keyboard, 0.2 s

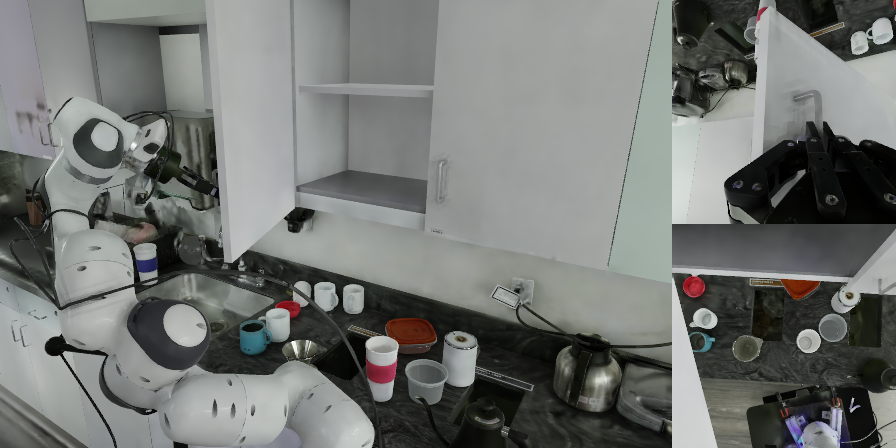R -266 283 1073, 73 58 37, -47 2 88, 9. Camera 887, 0 31 95, 100 0 0

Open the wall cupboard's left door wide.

> x9
